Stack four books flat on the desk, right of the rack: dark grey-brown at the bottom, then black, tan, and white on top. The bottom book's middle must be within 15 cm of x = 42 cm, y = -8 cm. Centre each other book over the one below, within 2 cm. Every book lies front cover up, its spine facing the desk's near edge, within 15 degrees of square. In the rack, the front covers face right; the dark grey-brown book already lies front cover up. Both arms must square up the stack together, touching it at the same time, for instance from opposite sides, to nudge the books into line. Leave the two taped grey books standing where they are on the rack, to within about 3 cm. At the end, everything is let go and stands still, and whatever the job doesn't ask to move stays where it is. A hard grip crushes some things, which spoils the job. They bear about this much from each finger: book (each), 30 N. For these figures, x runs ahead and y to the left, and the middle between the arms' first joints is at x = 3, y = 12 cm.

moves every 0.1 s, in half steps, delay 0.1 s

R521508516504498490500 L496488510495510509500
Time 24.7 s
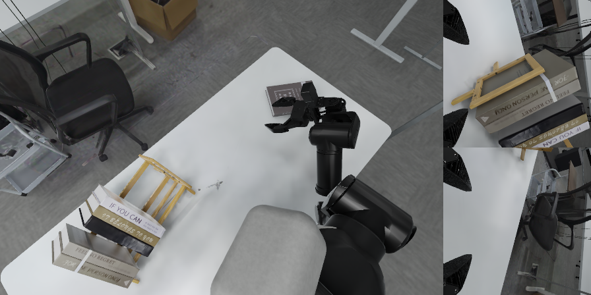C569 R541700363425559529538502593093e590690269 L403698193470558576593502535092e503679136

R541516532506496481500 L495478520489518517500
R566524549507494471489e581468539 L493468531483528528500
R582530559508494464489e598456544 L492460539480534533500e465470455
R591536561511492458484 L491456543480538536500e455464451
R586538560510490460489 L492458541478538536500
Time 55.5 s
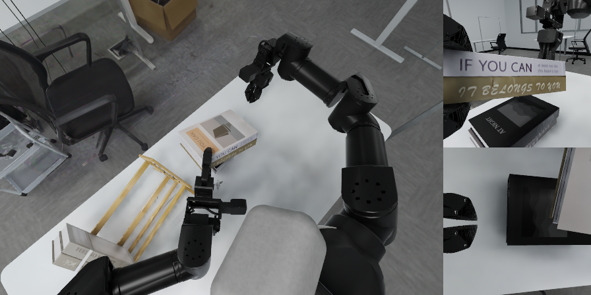C569 R527715388481597482431500572006e586640330 L488694322504531595498595469064e429648210

R443466488 L528602561525480482500
R443468488 L523596548519482485500
R450484484 L513576531511488491500
R455496481 L509562517505494494500
R462512476 L503540508
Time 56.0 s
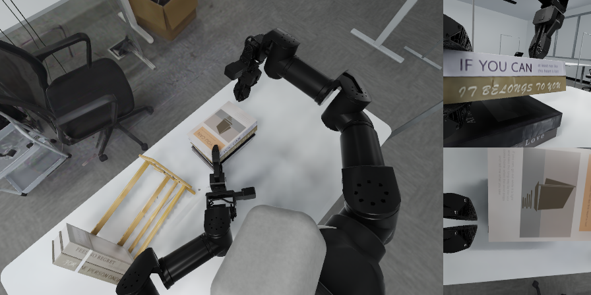C569 R514710385481596482431500572006e582640331 L492714334495516599511598484064e448672212

R463520475e492500500 L504532501
R472524474e493500502 L506516500
R476520478 L504510498
R481514485 L504504498
R487512488 L504502498
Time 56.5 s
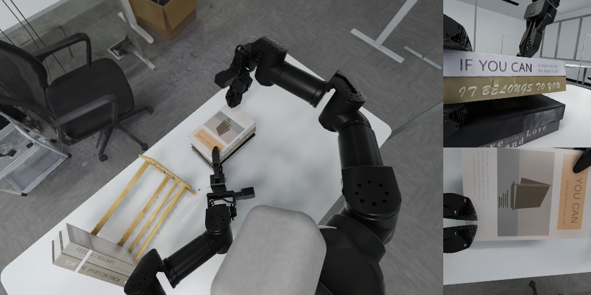C569 R506714380481596482430500572006e580641331 L492719334494516599511598485064e451675212

R495508493 L504502498e507510490
R498504496 L504502498e507510490
hold
hold
hold
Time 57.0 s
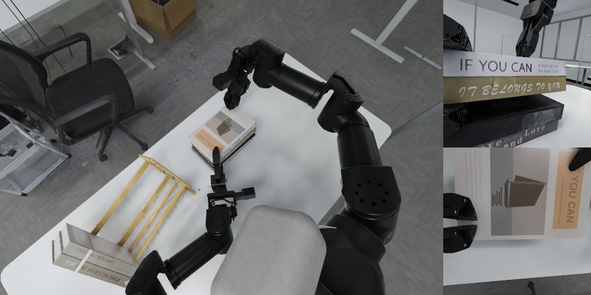C569 R506714379481596482430500572006e579641331 L493719334494516599512598485064e452676211

hold
hold
hold
hold
R500504500
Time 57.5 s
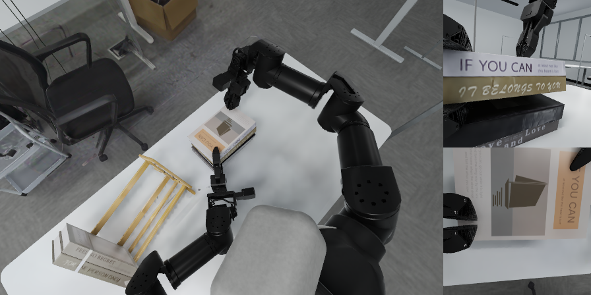C569 R506715379481597482430500572006e579642331 L493719334494516599512598485064e452676211

R499510499
R497514497
R497510497
R499508499
R499506499
R500506497
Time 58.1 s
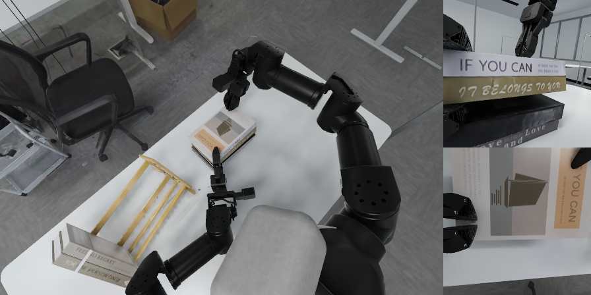C569 R505716379481596482430500572006e579642331 L493719334494516599512598485064e452676210

R500506497
R500506497
R500506497
R501506496
R501506496
R503506497
R503506497
R503506497
R503506497 L500498500501500501509
R503506497
R503506497 L500496500500500500514
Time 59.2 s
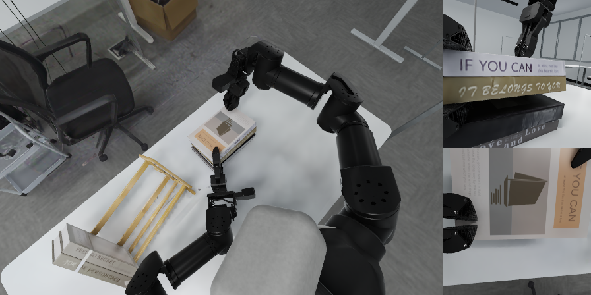C569 R505716379481596482430499572006e579642331 L493719334494516599511598485064e452676210

R503506497 L499492499500500500508
R501504499 L501488496500500500514
R501504499 L498486493501500501509
R503504497 L499488489503502500510
R503504497 L499492483503502500507
